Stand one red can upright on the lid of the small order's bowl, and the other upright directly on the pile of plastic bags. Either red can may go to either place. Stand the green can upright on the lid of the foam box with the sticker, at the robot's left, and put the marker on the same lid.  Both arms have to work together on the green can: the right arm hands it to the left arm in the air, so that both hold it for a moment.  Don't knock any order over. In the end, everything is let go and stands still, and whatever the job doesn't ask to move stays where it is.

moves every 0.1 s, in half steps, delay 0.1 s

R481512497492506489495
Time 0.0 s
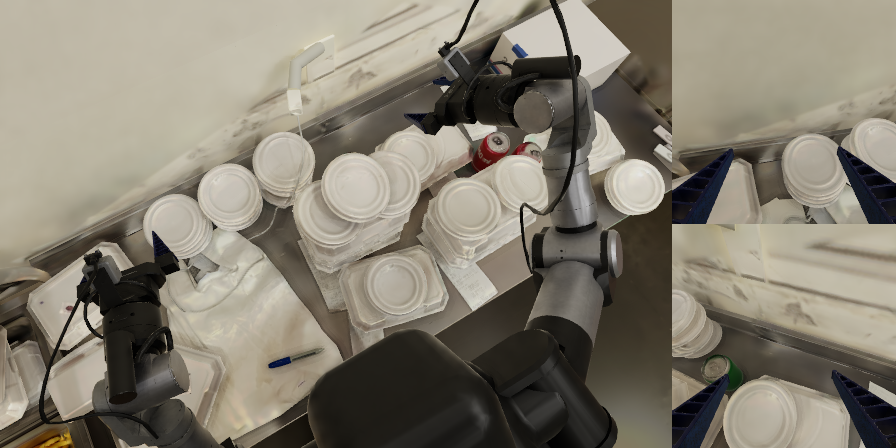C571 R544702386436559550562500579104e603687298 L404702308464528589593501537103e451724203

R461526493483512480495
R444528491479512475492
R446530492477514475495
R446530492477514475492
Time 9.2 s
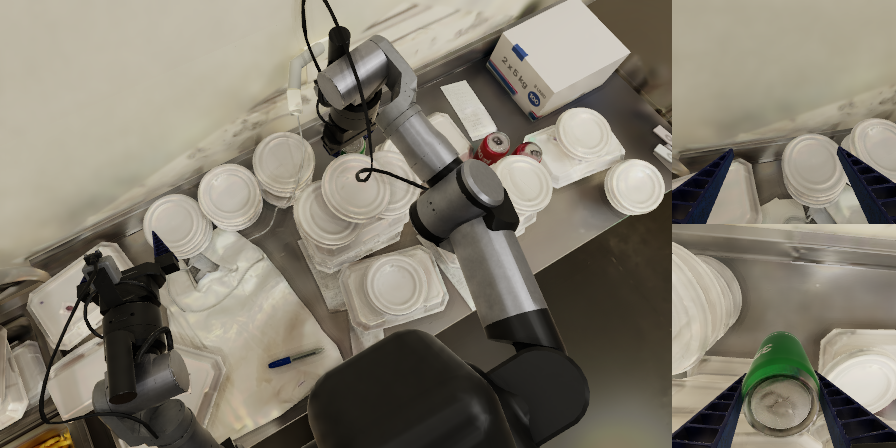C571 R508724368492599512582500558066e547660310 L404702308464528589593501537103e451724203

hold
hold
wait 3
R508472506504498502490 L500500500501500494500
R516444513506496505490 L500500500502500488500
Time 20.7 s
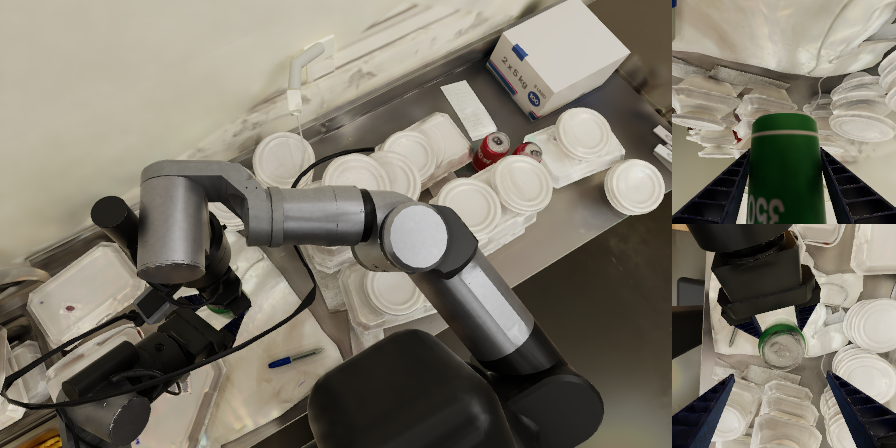C571 R454688284489599490434500575093e521633288 L451721282542568560418500557066e423707182

R551490531499514502500 L472510472500492500490
R558502535500516500500 L470512466500488500490
R560508536500516500500 L472512463500488500490
R558510535499518502500 L475510462500488500490
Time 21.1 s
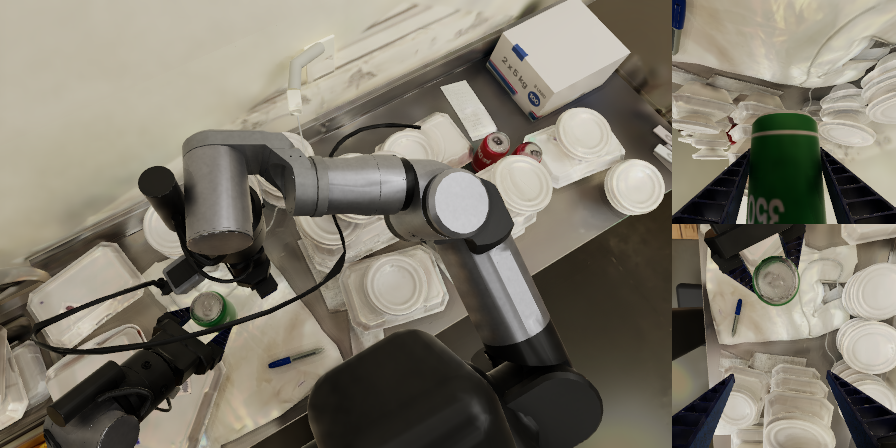C571 R465685292487599492444500583093e533632297 L445723276538568562415500552066e426707174

R560510536499518502500 L476510460500486500490
R558508535498518499500 L477510461500486500490
R558506535499518502500e566490521 L475512462500486500490
R559504538499518502500e571488519 L473512461500486500490
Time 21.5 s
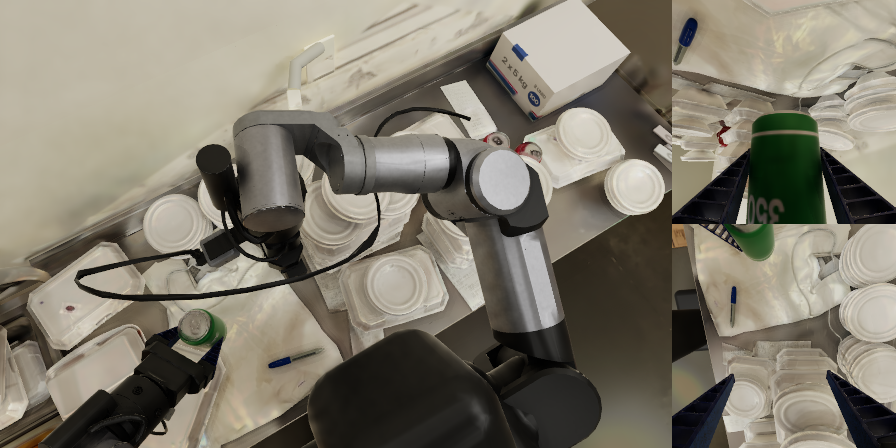C571 R477686299485599492456500590093e546632304 L440725269532568566410500544066e430708164

R561504539500518500500 L475512462500486500490
R559502538500520500500 L475510462500486500490
R563502540500520500500 L473508461500484500490
R559500538500520500500 L473508461500486500490
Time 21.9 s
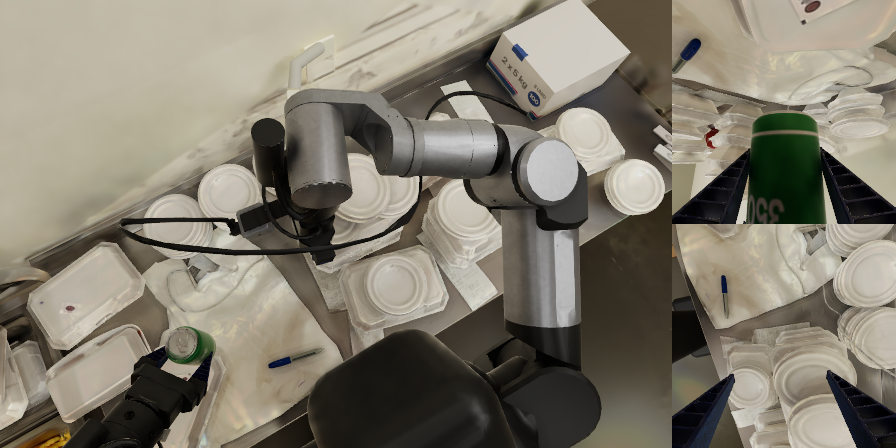C571 R490686307483598495469500595093e560631307 L434726261525568569406500534066e437708156

R560502536499520502500 L475508462500486500490
R562502537499520502500 L473508461500484500490
R559500538500518500500 L476508460500486500490
R557500534500518500500 L471514453500482500490
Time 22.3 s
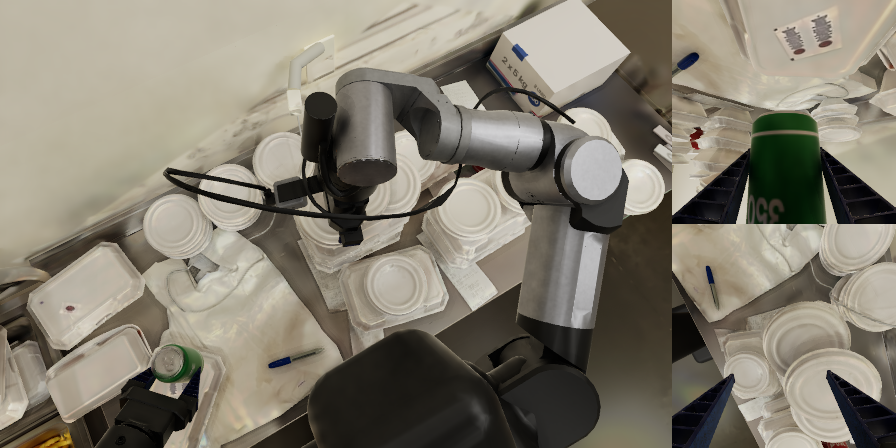C571 R502686315482598497483500598093e573631308 L429728253518568571403500524066e445708149

R560502536499520502500e557492489 L464520447500478500490e559506474
R562506537499520502500e559492486 L460518443498478499490e556504475
R561506539500520500500 L459510440498480499490
R559508538500518500500 L457504439498480499490
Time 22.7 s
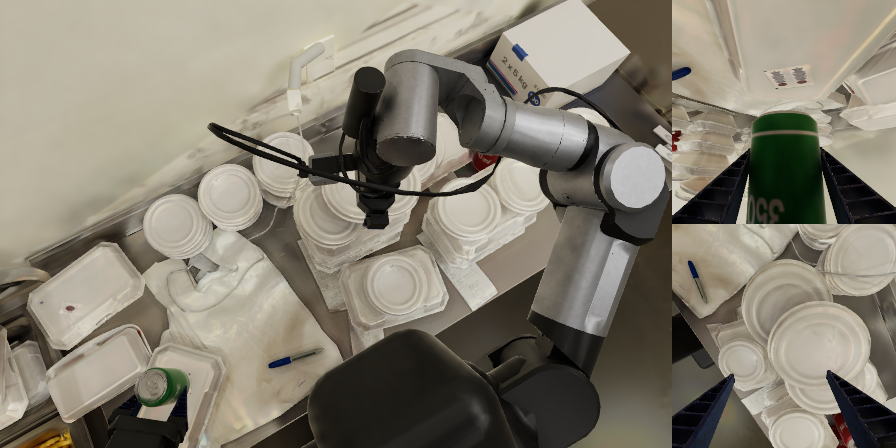C571 R514686322480598500497500600093e584630306 L422730243507568573401500510066e455708144

R561512539500520500500 L458504437498480499490
R561514539500520500500 L464518445500482500490
R559516538499520502500 L467534451500484500490
R559518538499520502500 L481542467499490497490
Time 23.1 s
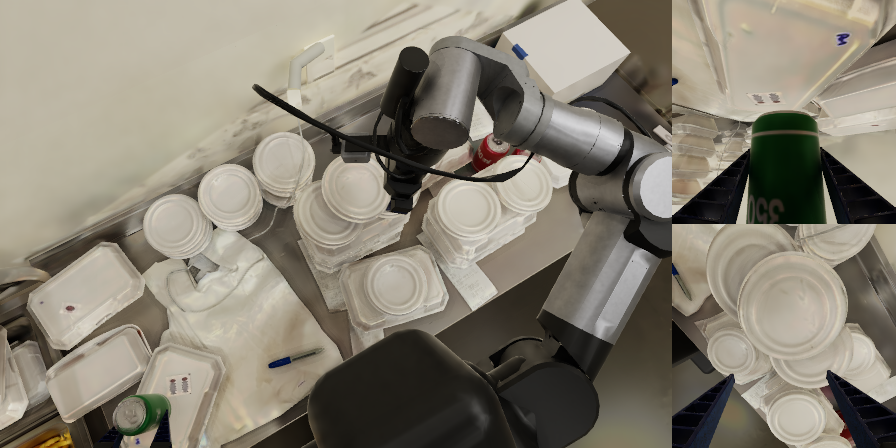C571 R526688330480598502510500599093e593631303 L414732232498568573400499498066e463706140

R561520539500520500500 L489542483
R559522538500520500500 L497536494
R559522538500520500500 L500528496
R558526540502520501496 L503516499
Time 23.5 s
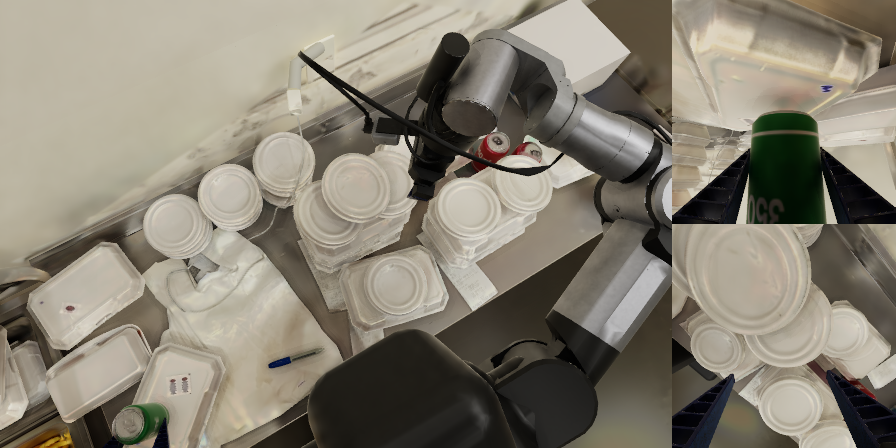C571 R538691337480598505524500597093e601633300 L411739229496568573400500495066e467708140

R556528539501520503500 L503508499
R557530537499520502500
R556530539500520500500
R556534540500520500500
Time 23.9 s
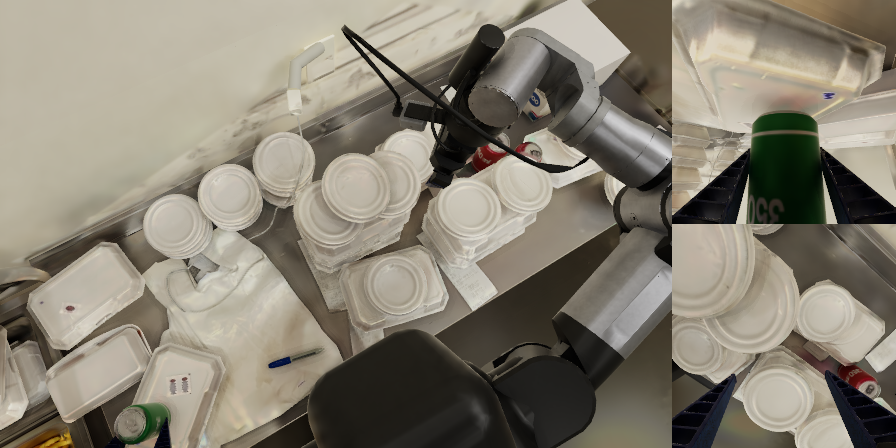C571 R549696345479597509537500593090e607635297 L412740229496568573400500495066e467708141

R556536539500520500500
R556536539500520500500
R555536538500520500500
R555536538502522501500
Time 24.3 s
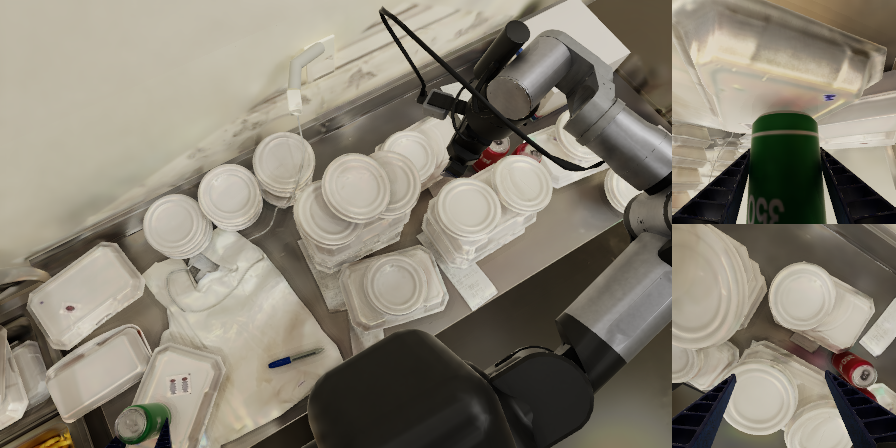C571 R560703353480597512550500587090e610636296 L412741229496568573400500495066e467708141

R555538538502522501500
R555538538500520500500
R555538538500520500500
R552538539500520500500
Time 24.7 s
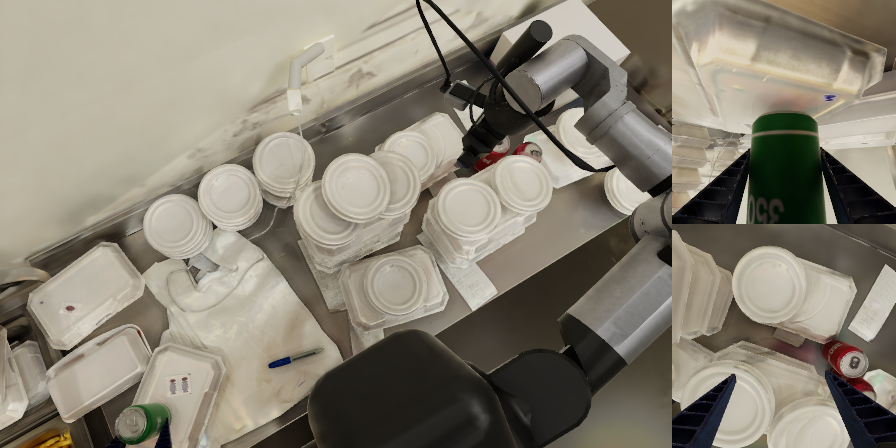C571 R570710361481597516562500578090e611638295 L412741228497568573400500495066e467708141

R552538539500520500500
R552538539502520501500
R555536538502520501500
R555536538500520500500
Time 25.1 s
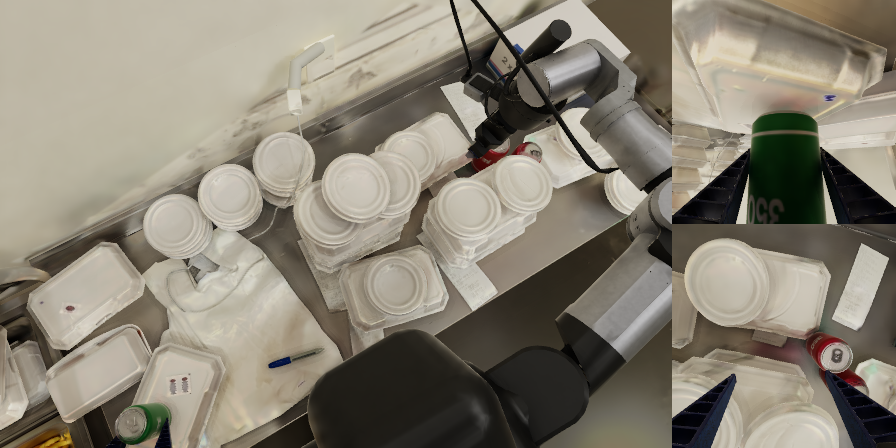C571 R580717368482597519572500569090e611640297 L412741228497568573400500495066e467708141

R554536540500520500500
R554538540500520500500
R551536536500520500500
R534526520500514500500
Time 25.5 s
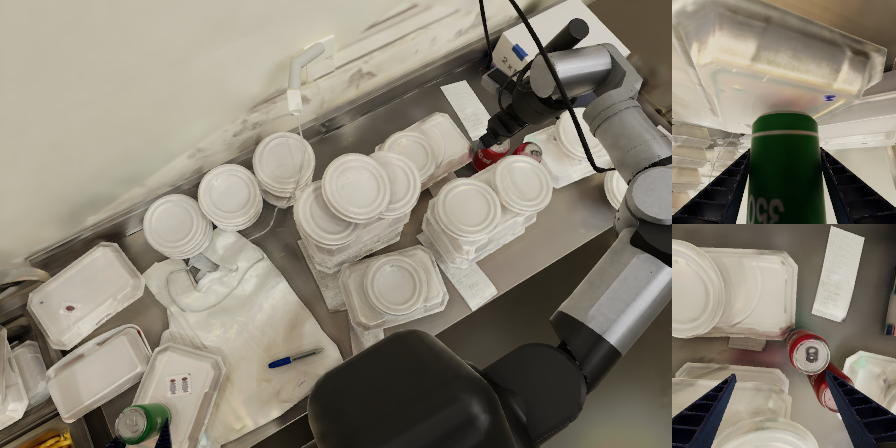C571 R590723376484596521581500558090e608644300 L412741228497568573400500495066e467708141

R527524517501510498500
R523524517501508498500
R524524515500508500500
R520520513500506500500e494524508
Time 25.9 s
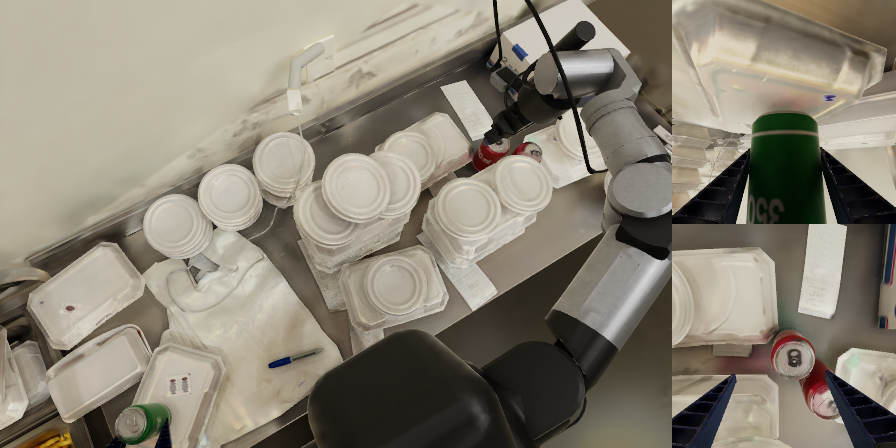C571 R595728380486596523585500552090e605648303 L412741228497568573400500495066e467708141

R518516509
R508514506500504500500
R507514504 Le499492493
R505516503 Le499492493
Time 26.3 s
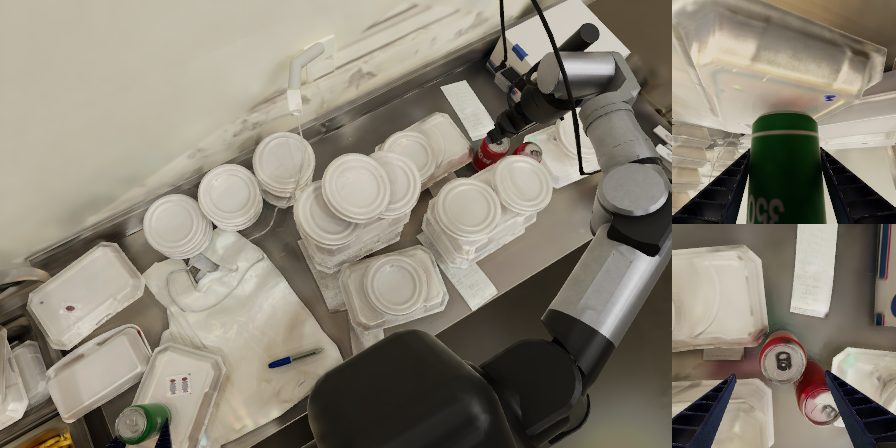C571 R597731382487596523587500550090e604651304 L412741229496568573400500495066e467708140

R507516504
R505516503500502500500
R504512502
R504506502
